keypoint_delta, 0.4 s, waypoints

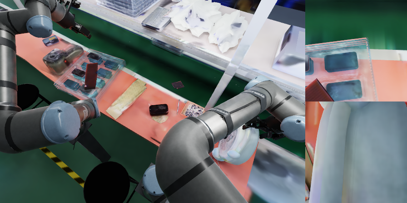R 447 694 282, -25 96 12, 88 28 -40, 88. L -367 513 761, 23 88 42, 85 2 -52, 87. Camera 944, -1 84 55, 100 1 0

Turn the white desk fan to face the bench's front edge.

R497513502500500499500500499
